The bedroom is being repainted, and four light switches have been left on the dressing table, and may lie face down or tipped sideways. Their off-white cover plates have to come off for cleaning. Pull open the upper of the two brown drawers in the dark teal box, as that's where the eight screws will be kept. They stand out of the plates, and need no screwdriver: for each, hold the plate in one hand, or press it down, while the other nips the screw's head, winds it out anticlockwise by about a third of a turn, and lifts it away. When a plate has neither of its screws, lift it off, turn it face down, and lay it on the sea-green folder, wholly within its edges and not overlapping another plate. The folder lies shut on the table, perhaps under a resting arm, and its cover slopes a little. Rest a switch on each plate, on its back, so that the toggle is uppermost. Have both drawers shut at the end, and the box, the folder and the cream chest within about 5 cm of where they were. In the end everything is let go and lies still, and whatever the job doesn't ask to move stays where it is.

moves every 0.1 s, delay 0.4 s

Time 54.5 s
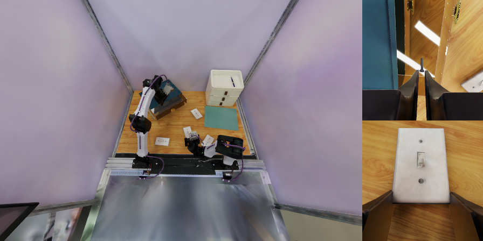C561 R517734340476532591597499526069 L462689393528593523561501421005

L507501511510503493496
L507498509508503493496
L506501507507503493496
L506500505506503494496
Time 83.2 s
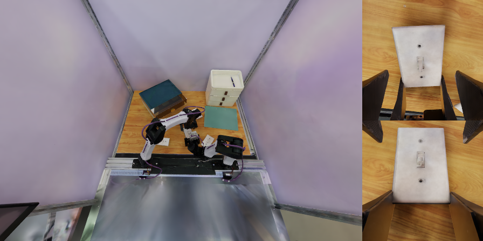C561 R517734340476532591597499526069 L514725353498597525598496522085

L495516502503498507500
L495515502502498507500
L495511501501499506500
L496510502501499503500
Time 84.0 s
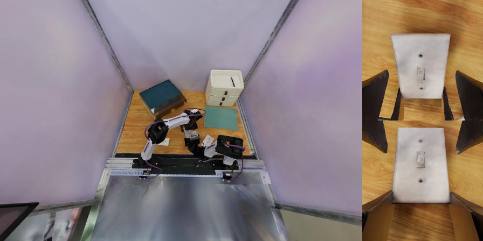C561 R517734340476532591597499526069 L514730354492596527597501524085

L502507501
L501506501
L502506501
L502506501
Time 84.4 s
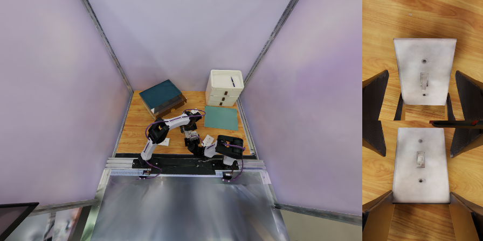C561 R517734340476532591597499526069 L513733354491596528597502524085

L501505501
L501503500
hold
hold
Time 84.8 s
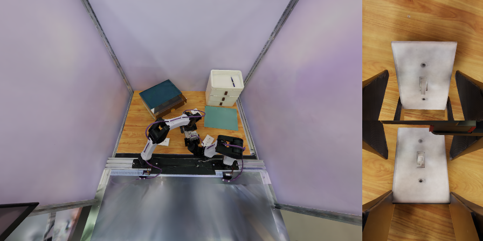C561 R517734340476532591597499526069 L513735354492596528597501524085

hold
R500500500500500500517
R500499500500500500517
R500499500500500500515
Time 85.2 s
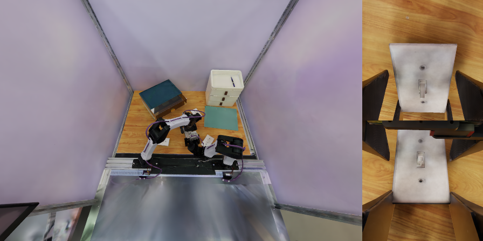C561 R517734340476532591597499526069 L513735354492596528597501524085

hold
hold
hold
R501494496
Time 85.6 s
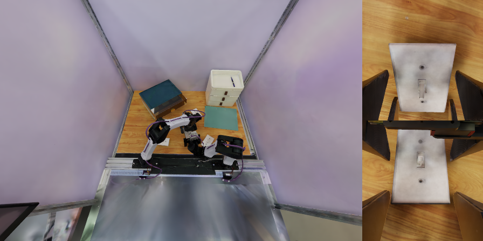C561 R517734340476532591597499526084 L513735354492596528597501524085

R502489491
R505482485
R506478480
R509481478 L501500499500500500471
R513485480500503497500 L502500500500500500471
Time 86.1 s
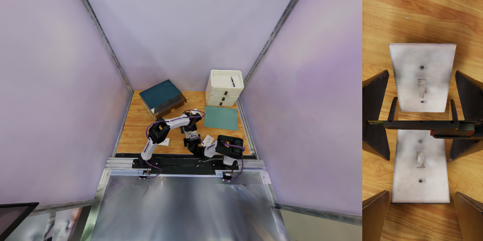C561 R517733340476533591597498526085 L513735354492596528597501524085

R515488487500505503500 L502500500500500500479
R514487494500507510500 L501500500500500500488
R513483499500508518500 L501500500500500500488
R514484499499508521500 L501500500500500500488
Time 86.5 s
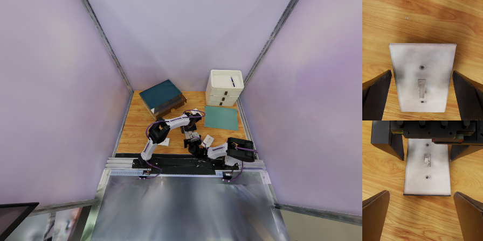C561 R517726335472532591596502529085 L513735354492596528597501524074

R513483499499508523500 L501496500
R511480500499509526500 L501492500
R510481500499509527500 L501488500
R510481500499509527500 L501484500
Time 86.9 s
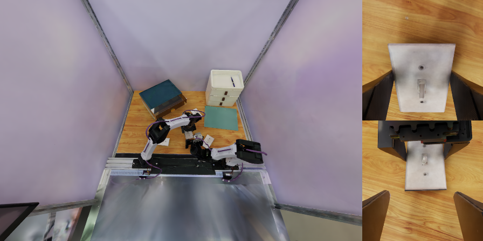C561 R519721332472529591596515525085 L513735354492596528597501524070

R509479500499508528500 L502480501
R509478500499508529500 L502478501
R509478500498508529500 L501478500
R509479500498508529500 L500478500
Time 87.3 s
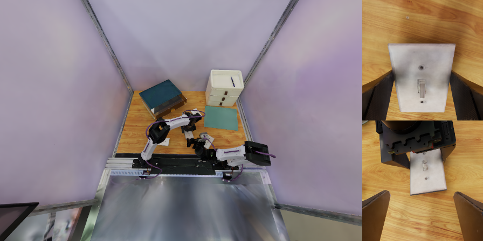C561 R522715332471524593591537519085 L513735354491596528597502524070

R508480500498508528500 L496478495500501493490
R509482499498508527500 L493476491501503487490
R508482499498508527500 L488473486502504479490
R508481498498507528500 L489464486503506472490
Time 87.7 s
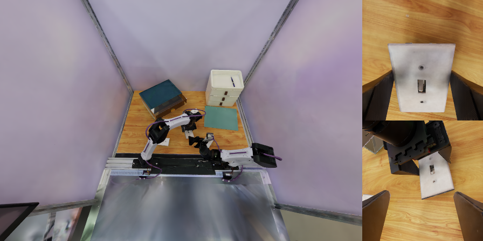C561 R524708332471517594578561513085 L513732354491596528597502524070

R508481499498507528500 L493460491505506466490
R509482499499507528500 L497462493506507464490
R508482499499507528500 L499466491506508464490
R507482499498507528500 L501467490506509464490
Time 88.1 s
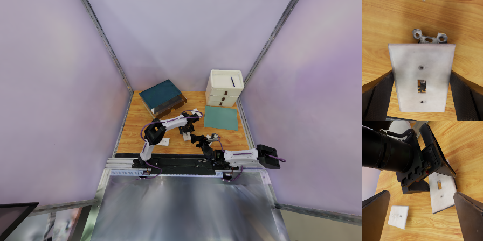C561 R526702332474511596560580507085 L507730347500597524597495522070

R505480499498507529500 L502465491506509464490
R503479499498507529500 L502463491507510464490
R496484501498507529500 L504459491507510464490
R489490502498507528500 L504456490507511464490
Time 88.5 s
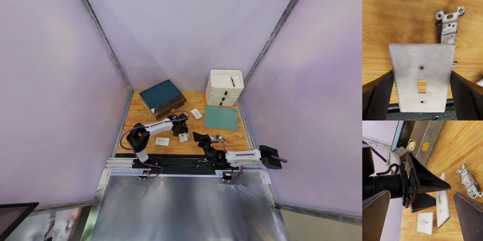C561 R528697332477506597538592504085 L500724342527593525593468520070

R490493502499505521500 L510452493507511464490
R492493500500503515500 L514450495507511464490
R497485499500501513500 L522450500507511464490
R499485499501501510500 L527451503507511464490
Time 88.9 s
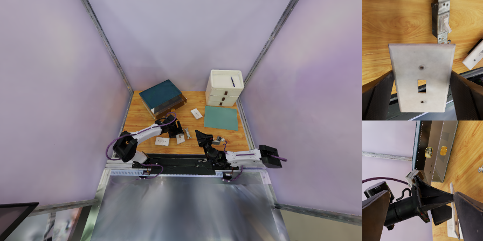C561 R528692332483502599513599501085 L497718338552581525580443517070

R498491498500500506500 L530452508507511463490
R497493498500500504500 L532453511507510463490
R497496498 L531456513506510464490
R497497499 L529458512506509466490
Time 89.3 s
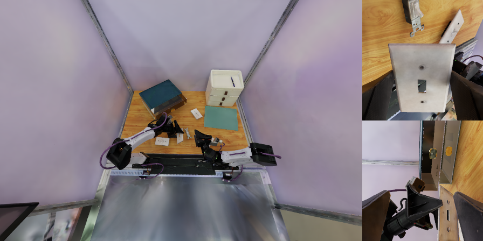C561 R526693332485501599504600500085 L499710337574563523562423512070

L522460508507508472490
L518460507508507474490
R499502500 L514461505509506476490
R499502500 L513466505508506478490
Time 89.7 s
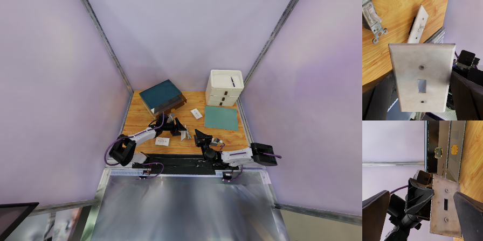C561 R526691332485500599501600500085 L506705340588543519542410509070

R499502500 L509471503507505482490
R499502500 L507472501507505484490
R499503500 L506472500507505485490
R500502500 L506474500507505486490
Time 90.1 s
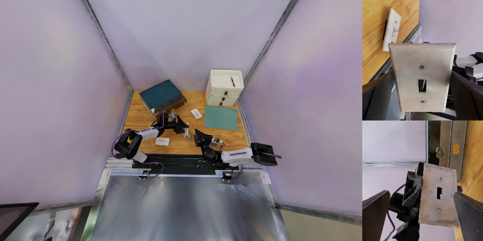C561 R526691332485500599500600500085 L512699344596523517522403507070

L506477500506505486490
L506477499506505487490
L504477498507504489490
L503477497507504491490
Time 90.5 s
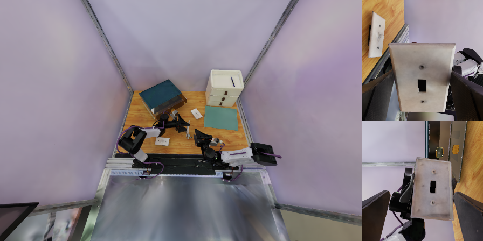C561 R525691332485500599501600500085 L514696345598513515512401506070

L501478497507503493490
L501481497507503494490
L500483497506503495490
L500484497506503495490
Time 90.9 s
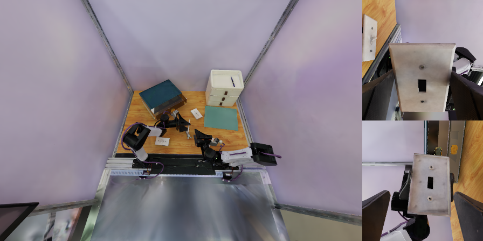C561 R526691332485500599502600500085 L516695346599506514506400506070

L500486498505502496490
L501489499504501497490
L501491500503501498490
L501493501
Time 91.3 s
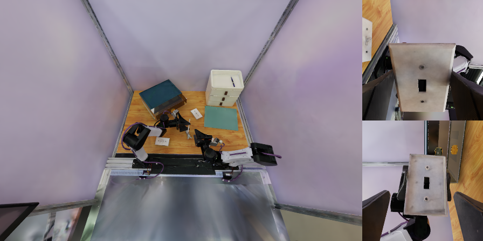C561 R526691332485500599501600500085 L516693346599504513503400504070

L500495501
L500497501
hold
hold
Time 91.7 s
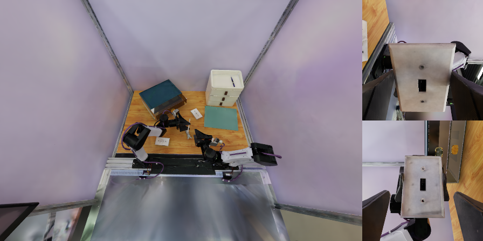C561 R526691332485500599501600500085 L516691345599501512501400501070

R498499502
R497496505500501499500
R497496505
R497497503
R498499502
R498501502
R488500505500493499500
